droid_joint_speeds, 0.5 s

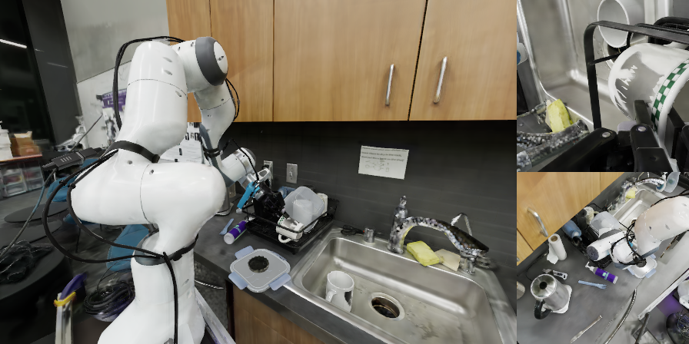R joints 54 25 -23 -126 -48 120 63, 490 100 264, 20 -77 -60, 3 62 -79, 15. Camera -97 -399 638, 65 72 -24, 74 -67 -1

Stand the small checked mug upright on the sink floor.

[0.05, -0.17, -0.05, -0.16, -0.09, 0.07, 0.62, 1.00]
